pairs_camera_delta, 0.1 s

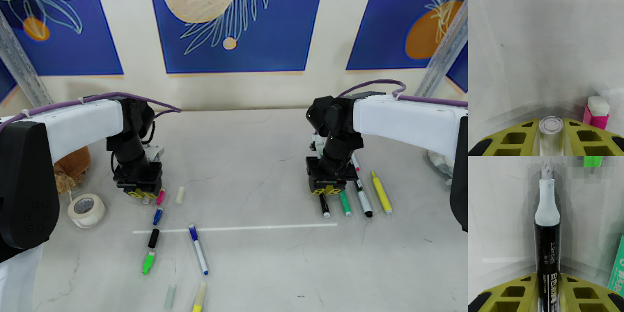R 214 86 667, -1 68 73, 100 2 -1, 14. L -208 94 663, 5 71 70, 100 3 -9, 14. Camera 560, 0 -68 -73

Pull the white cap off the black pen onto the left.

R: position x=+2 y=+3 z=-2 rotation rx=-1.0 ry=+0.8 rz=+0.0 grip=-14 | L: position x=-8 y=+0 z=+3 rotation rx=+0.7 ry=-2.3 rz=+1.6 grip=-14
